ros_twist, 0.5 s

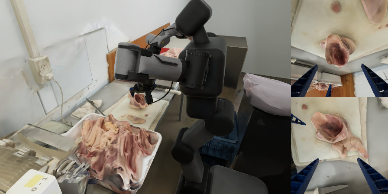R 349 -95 133, 15 27 -95, 99 -12 12, 91. L 318 44 116, 34 -36 -87, 72 70 0, 100. Camera -89 910 677, 34 -78 -52, -92 -40 0

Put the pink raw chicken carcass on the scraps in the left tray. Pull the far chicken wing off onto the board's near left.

right_twist: {linear: {x: 0.006, y: -0.001, z: -0.049}, angular: {x: 0.08, y: 0.07, z: -0.26}}
right_gripper: {position: 0.091}
left_twist: {linear: {x: 0.014, y: -0.035, z: -0.034}, angular: {x: 0.00, y: -0.02, z: -0.03}}
left_gripper: {position: 0.101}
